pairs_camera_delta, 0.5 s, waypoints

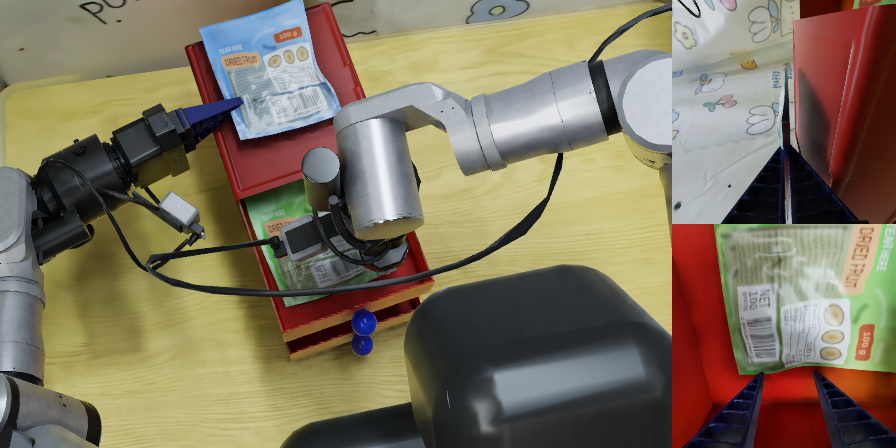R 43 15 1137, -4 28 96, -34 -91 25, 51. L -117 -139 1092, 89 -42 18, -6 27 96, 6. Camera 1266, 0 -27 -96

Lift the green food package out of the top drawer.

R: position x=-7 y=+1 z=-1 rotation rx=-1.3 ry=-4.6 rz=-4.9 grip=+1 | L: position x=-1 y=+5 z=+10 rotation rx=-1.0 ry=-1.1 rz=+0.0 grip=-6
